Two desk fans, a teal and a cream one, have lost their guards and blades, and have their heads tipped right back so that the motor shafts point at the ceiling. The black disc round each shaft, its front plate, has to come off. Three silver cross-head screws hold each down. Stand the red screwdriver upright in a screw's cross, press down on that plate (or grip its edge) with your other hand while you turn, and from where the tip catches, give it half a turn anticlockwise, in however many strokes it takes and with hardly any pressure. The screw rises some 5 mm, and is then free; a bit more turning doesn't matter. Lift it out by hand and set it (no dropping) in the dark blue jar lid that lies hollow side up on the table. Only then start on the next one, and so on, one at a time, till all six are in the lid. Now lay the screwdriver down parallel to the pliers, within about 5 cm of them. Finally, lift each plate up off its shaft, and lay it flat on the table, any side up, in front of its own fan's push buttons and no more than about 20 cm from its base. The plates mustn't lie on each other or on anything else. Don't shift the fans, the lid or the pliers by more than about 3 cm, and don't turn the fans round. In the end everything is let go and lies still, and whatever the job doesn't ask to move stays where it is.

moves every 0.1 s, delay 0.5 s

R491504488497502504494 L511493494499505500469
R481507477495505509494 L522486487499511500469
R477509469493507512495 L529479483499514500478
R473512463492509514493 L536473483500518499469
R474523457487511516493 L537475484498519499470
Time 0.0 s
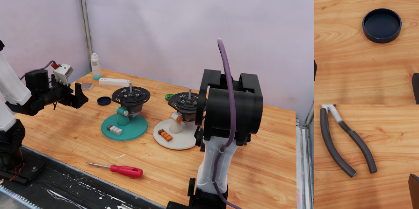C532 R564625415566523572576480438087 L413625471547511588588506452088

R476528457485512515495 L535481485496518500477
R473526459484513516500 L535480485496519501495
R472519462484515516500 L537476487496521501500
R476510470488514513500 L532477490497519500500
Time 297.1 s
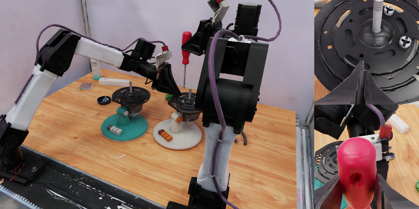C532 R521561440426503567567502574028 L515611453589516456456500410000

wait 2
R500502500499504500490
R501503500499508500490
R501504500499516500490
R501504498499521501490
R501499497501526500490
R503495498502528500490
R506496500502530500490
R509499502501531500490
R512501503500532501490
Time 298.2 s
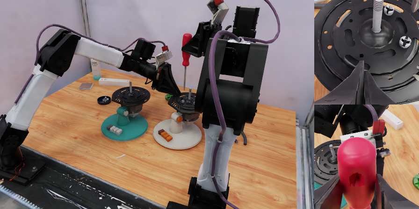C532 R521564440433504574575504567028 L515611453589516456456500410000

R514502503500533501490
R515502502500533501490
R516501501500534501490
R517500500501534501490
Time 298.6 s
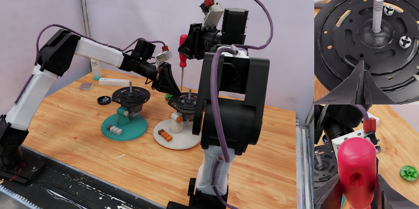C532 R518564439452504588588502547028 L515611453589516456456500410000

R519499499502534501490
R520499498502535501490
R521497498503535501490
R521495497503535501490
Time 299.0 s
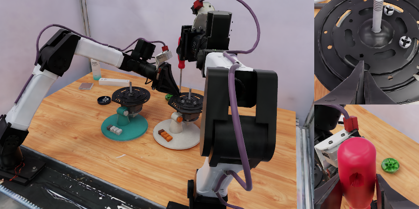C532 R517565440477505597597502523028 L515611453589516456456500410000

R521495497504535501490
R521496499504536501490
R519493499505535501490
R519489498507535502490
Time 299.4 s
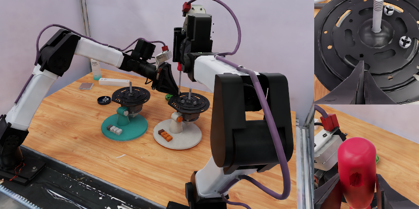C532 R516567440503507600600500497028 L515611453589516456456500410000

R518482497509535502490
R517477496510535503490
R515478495510535503490
R515482494510533503490
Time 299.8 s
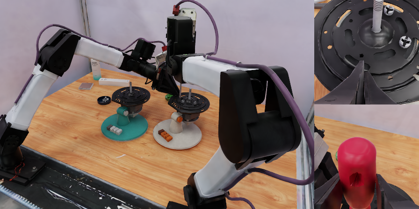C532 R517571439530510595595495470028 L515611453589516456456500410000

R514486493509532503490
R512489493508526503490
R510489493507520503490
R507491493506513503490
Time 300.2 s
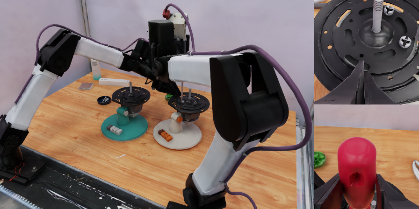C532 R518572440556507583583493444028 L515611453589516456456500410000

R506492495505508503490
R503492497504504502490
R501493499503502502490
R500493500503502502490
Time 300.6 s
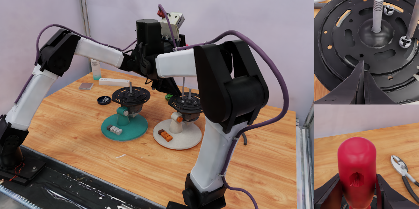C532 R520572440574504567567495426028 L515611453589516456456500410000

R500494500503501502490
R500494500503501502490
R499494501503501502490
R499494501503501502490
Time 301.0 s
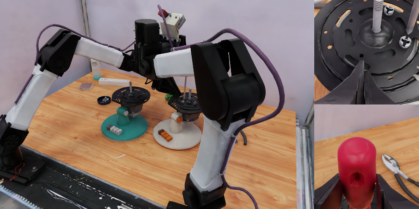C532 R521572439578503562562497422028 L515611453589516456456500410000

R499494501
R499497501
R500500500
hold
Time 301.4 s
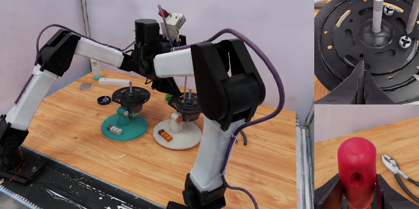C532 R521572439578503562562498422028 L515611453589516456456500410000

hold
R499502500499500499490
R499503500498499499490
R499505501498499498490
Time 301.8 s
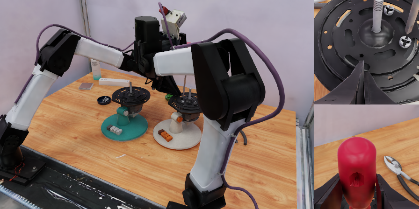C532 R521570439579503561561501421028 L515611453589516456456500410000

R499506501497500498490
R499506501497500498490
R500506500497500498490
R500504499497500498490
R501502499
R501502499
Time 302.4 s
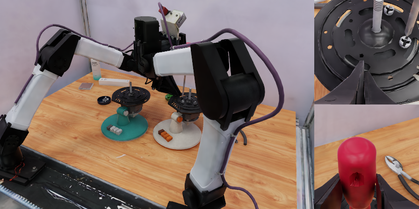C532 R521570439579503561561502421028 L515611453589516456456500410000

R501502499
R501502499
R501502499
R501502499
